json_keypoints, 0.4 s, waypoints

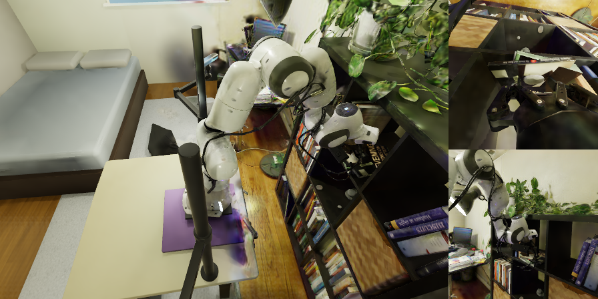R 652 66 411, 53 5 -85, -9 100 1, 73. Camera -35 -528 1156, 8 69 -72, 99 -12 0
{"arm": {"points": [588.2, 59.4, 512.5, 656.0, 19.7, 410.6, 647.5, 111.8, 411.1]}}

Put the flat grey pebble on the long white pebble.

{"arm": {"points": [563.2, 57.0, 532.7, 630.2, 22.7, 430.5, 622.4, 105.0, 431.2]}}
